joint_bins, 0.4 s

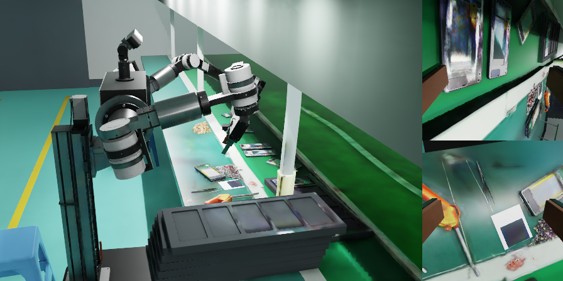R joints 14 93 -2 -72 -49 -84 84, 385 -43 215, -41 23 -88, 20 97 16, 74. L joints -21 48 89 -47 145 86 40, 613 596 82, 21 -80 -56, 3 -57 82, 74. Camera 84 -1769 878, 13 93 -34, 99 -14 0

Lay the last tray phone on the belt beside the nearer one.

done
